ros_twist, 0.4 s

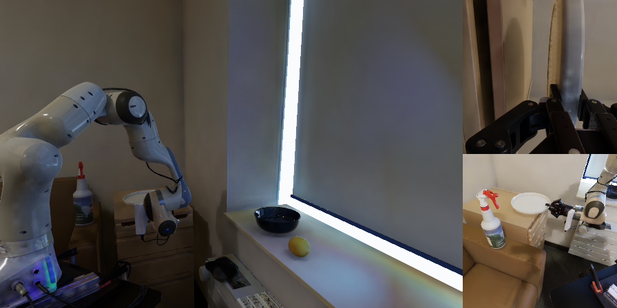R 637 137 78, 65 76 -1, 1 0 100, 21. Camera -398 -782 516, 89 43 -14, 43 -90 0

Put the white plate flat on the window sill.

twist: {linear: {x: -0.083, y: -0.116, z: 0.116}, angular: {x: 0.00, y: 0.00, z: -0.24}}
gripper: {position: 0.000}
